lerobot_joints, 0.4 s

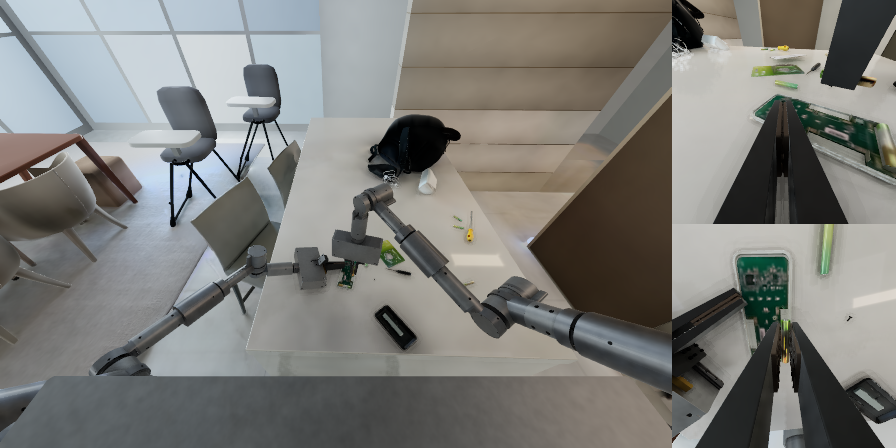R joints 146 -110 -94 -58 14 102 50, 536 -59 49, 1 1 -100, -25 -97 -1, 7. L joints 58 112 -79 -52 -91 42 94, 574 -14 18, 26 -93 -28, -96 -27 1, 0. Torso joints 397. Base. Camera 84 1 718, 71 0 -70, 0 -100 0
{"right_j1.pos": 145.9, "right_j2.pos": -110.3, "right_j3.pos": -94.4, "right_j4.pos": -57.6, "right_j5.pos": 13.7, "right_j6.pos": 101.5, "right_j7.pos": 49.9, "right_grip.pos": 8, "left_j1.pos": 58.4, "left_j2.pos": 111.9, "left_j3.pos": -79.4, "left_j4.pos": -52.4, "left_j5.pos": -90.6, "left_j6.pos": 41.9, "left_j7.pos": 94.0, "left_grip.pos": 0, "t1.pos": 396.9, "forward.pos": 0.0, "left.pos": 0.0, "turn_left.pos": 0.0}

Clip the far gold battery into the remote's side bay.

{"right_j1.pos": 145.9, "right_j2.pos": -110.5, "right_j3.pos": -94.4, "right_j4.pos": -57.1, "right_j5.pos": 13.3, "right_j6.pos": 100.9, "right_j7.pos": 49.6, "right_grip.pos": 0, "left_j1.pos": 58.4, "left_j2.pos": 111.9, "left_j3.pos": -79.4, "left_j4.pos": -52.4, "left_j5.pos": -90.6, "left_j6.pos": 41.9, "left_j7.pos": 94.0, "left_grip.pos": 0, "t1.pos": 396.9, "forward.pos": 0.0, "left.pos": 0.0, "turn_left.pos": 0.1}
